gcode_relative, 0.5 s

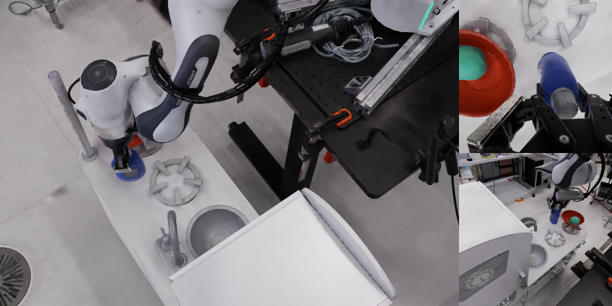R 683 -110 139, 0 0 -100, 43 90 1, 43. Camera 814 553 1381, -25 -39 -89, -84 54 0

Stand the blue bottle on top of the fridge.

G91 G1 X-12.3 Y73.1 Z106.8 A0.0 B0.1 C-1.8 S2.1
